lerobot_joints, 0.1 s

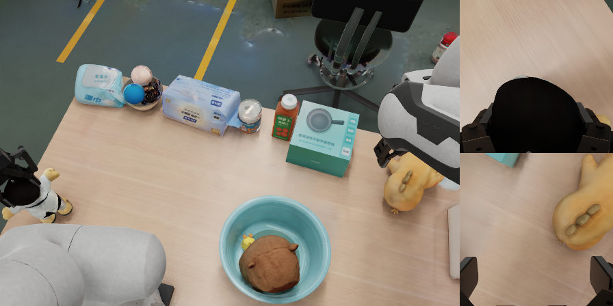R joints 19 -24 -19 -153 -10 129 -63, 389 -250 239, 0 0 -100, 43 -90 0, 85. L joints 12 -31 56 -158 25 121 123, 139 520 168, -6 -27 -96, -83 54 -10, 53. Camera -109 -14 968, 49 13 -86, 26 -97 0
{"right_j1.pos": 18.8, "right_j2.pos": -23.8, "right_j3.pos": -19.0, "right_j4.pos": -152.6, "right_j5.pos": -9.8, "right_j6.pos": 129.5, "right_j7.pos": -63.0, "right_grip.pos": 99, "left_j1.pos": 12.2, "left_j2.pos": -31.0, "left_j3.pos": 56.4, "left_j4.pos": -157.9, "left_j5.pos": 24.5, "left_j6.pos": 120.6, "left_j7.pos": 123.5, "left_grip.pos": 63}

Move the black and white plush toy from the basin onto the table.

{"right_j1.pos": 18.8, "right_j2.pos": -23.8, "right_j3.pos": -19.0, "right_j4.pos": -152.6, "right_j5.pos": -9.8, "right_j6.pos": 129.5, "right_j7.pos": -63.0, "right_grip.pos": 100, "left_j1.pos": 10.0, "left_j2.pos": -26.5, "left_j3.pos": 58.5, "left_j4.pos": -158.0, "left_j5.pos": 24.9, "left_j6.pos": 123.8, "left_j7.pos": 124.3, "left_grip.pos": 16}
